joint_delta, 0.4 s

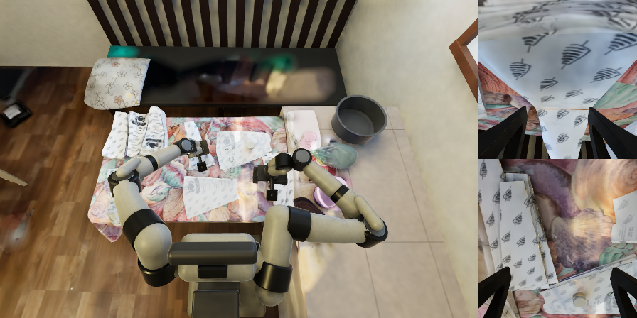R joints -16 82 -14 -142 -19 -46 -86, 307 -187 185, -1 1 -100, 5 100 1, 89. L joints -60 31 -78 -76 -56 -16 -49, 519 133 48, 34 9 -93, -27 96 0, 54. Camera -33 -41 1143, 42 -2 -91, -2 -100 2

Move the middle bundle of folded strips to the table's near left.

L527354631788361349602535
